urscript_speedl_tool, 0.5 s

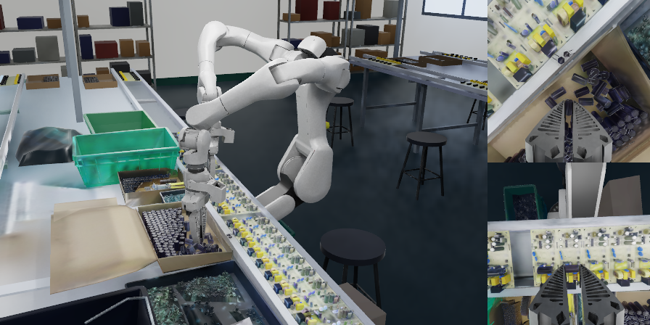R -134 754 1874, -2 100 -3, 31 -2 -95, 34. L -146 795 1460, 0 100 0, -39 0 -92, 17. Camera 826, 0 34 94, 100 0 0

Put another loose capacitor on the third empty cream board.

speedl(in_tool([-0.001, -0.001, -0.002, 0.00, 0.00, 0.00]), a=5) # right
rq_move(142) # right
speedl(in_tool([-0.001, -0.002, -0.044, 0.00, 0.00, -0.01]), a=5) # left
rq_move(230) # left
